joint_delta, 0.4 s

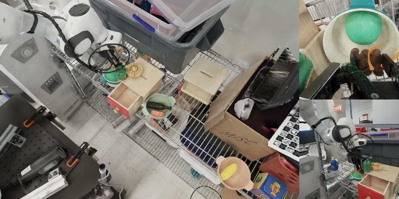R joints 30 52 -26 -95 22 150 11, 717 53 75, 17 -13 -98, 26 96 -8, 48. Camera 365 -455 891, 34 30 -89, 64 -77 -1

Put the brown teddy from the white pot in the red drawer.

R506486496489494491509460
